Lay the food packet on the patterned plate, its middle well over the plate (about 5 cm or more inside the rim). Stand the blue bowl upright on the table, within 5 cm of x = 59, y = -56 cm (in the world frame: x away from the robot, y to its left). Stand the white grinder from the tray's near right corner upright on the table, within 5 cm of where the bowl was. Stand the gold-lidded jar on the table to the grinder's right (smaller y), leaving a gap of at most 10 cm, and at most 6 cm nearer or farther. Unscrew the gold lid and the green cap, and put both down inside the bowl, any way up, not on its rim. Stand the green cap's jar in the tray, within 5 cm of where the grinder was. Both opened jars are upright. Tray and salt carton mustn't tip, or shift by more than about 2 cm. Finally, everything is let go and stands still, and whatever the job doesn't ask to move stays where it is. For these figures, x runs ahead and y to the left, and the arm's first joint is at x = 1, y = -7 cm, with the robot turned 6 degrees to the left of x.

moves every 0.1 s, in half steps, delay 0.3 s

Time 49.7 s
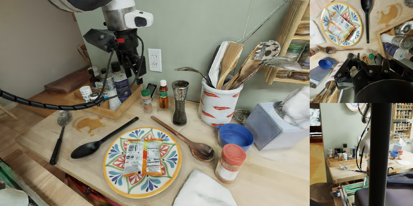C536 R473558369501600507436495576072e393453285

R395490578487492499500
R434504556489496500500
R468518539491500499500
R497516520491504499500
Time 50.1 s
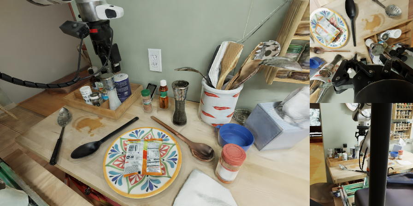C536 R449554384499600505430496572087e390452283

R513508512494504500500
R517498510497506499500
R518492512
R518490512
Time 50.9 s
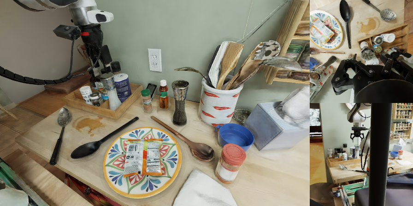C536 R441557389499600501428499570089e389452287

R506502498
hold
R498500494
R496498495
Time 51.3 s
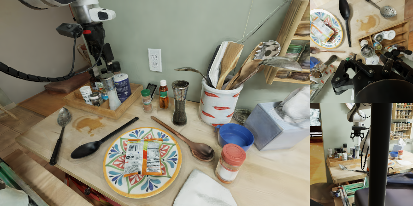C536 R443556391500600501430499571089e389452289

R497496497
R497498499
R497498499
hold
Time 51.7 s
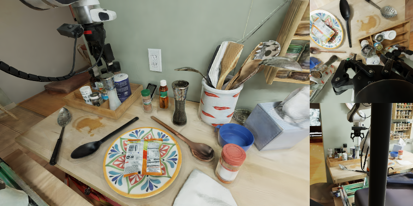C536 R443556391500600500430500571089e389453290

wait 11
R496520500
R494540500
R493556503
R497568508500498500500
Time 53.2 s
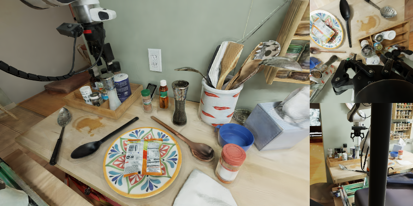C536 R443556390500600500430500571089e389452290

R501566513
R505562513
R510544513
R511528513
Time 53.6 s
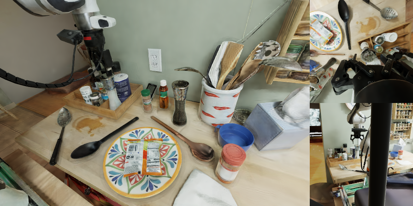C536 R441561389499600500430499572089e389453290

R511514513
R511508513503496497500
R510506509
R507506506
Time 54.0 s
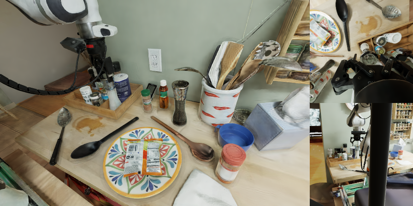C536 R441568389498600499430500572089e389453294

R505504502
R504502500
hold
hold
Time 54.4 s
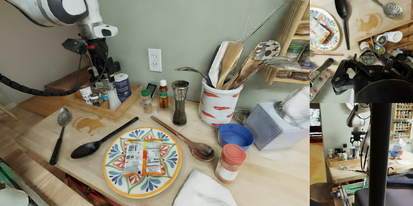C536 R441568391499600500429500571089e389453295

hold
hold
hold
hold
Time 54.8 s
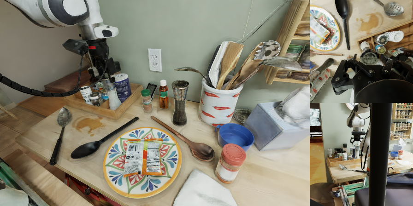C536 R442569391500600500429500571089e389453296

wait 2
R498498501500500500460
R498498501500500500460
R498500501500500500460
R498500501500500500460
R498500501500500500460
R497500499500500500460
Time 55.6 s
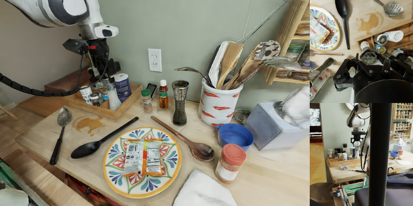C536 R442569391500600500429500570072e389453296

R497500499500500500460
R497500499500500500460
hold
hold
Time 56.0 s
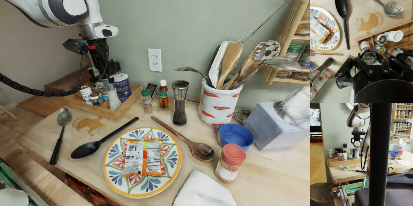C536 R442569391500600500429500570065e389453296

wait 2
R494482500
R488462503
R486432503
R486400503
R488356498
R487324490501500497490
R466314468
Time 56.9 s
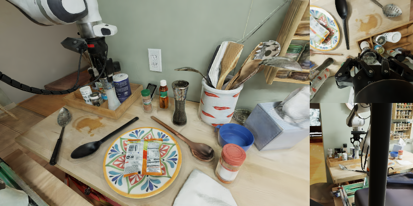C536 R441568391499600500428500570065e389453295

R446316450500498496490
R410358426
R387400409500498496490
R381480407500498496490
